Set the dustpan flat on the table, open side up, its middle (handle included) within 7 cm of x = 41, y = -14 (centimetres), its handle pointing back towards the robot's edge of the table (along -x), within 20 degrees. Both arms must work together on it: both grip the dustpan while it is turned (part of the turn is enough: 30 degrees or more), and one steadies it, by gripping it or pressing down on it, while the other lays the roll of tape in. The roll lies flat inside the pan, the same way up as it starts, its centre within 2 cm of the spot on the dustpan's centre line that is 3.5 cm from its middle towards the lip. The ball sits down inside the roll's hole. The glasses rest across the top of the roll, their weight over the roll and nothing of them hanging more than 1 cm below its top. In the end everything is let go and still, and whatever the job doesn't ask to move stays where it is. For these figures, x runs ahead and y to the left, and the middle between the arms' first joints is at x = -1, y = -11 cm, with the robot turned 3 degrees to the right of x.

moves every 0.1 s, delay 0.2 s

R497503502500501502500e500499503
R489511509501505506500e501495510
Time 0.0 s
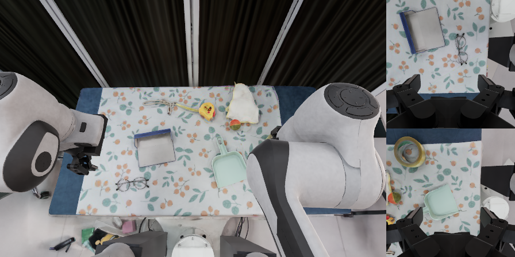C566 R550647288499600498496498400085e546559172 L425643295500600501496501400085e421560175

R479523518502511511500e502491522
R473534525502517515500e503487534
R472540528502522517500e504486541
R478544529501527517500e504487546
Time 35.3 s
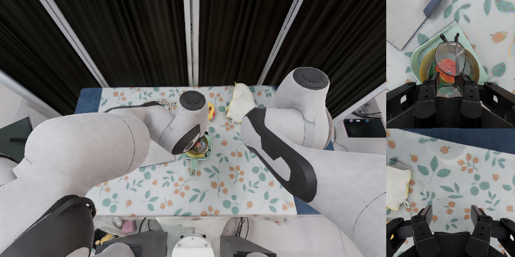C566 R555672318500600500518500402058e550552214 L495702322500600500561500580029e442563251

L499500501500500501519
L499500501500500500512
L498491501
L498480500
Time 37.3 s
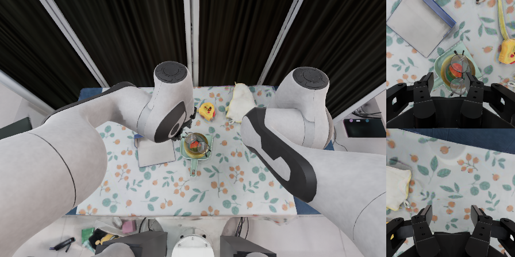C566 R555672318500600500518500402058e550552214 L484673323500600500561500579048e433554231

L496494499
L498497499
hold
hold
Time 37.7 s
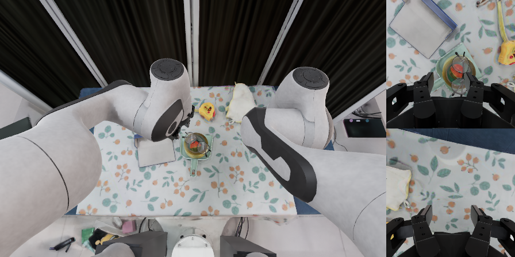C566 R555672318500600500518500402058e550552214 L483671323500600500561500579048e433554229

hold
hold
hold
hold
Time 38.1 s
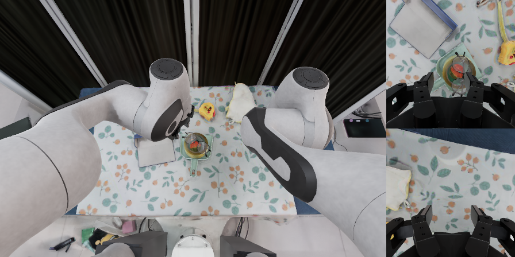C566 R555672318500600500518500402058e550552214 L482671323500600500561500579048e433554229

hold
hold
hold
hold
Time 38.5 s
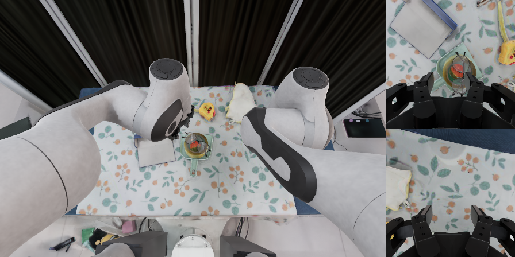C566 R555672318500600500518500402058e550552214 L482671323500600500561500579048e433554229

hold
hold
hold
hold
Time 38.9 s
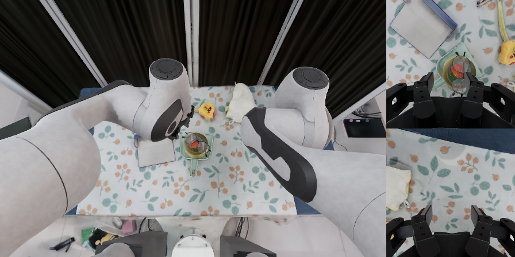C566 R555672318500600500518500402058e550552214 L482671323500600500561500579048e433554229

done
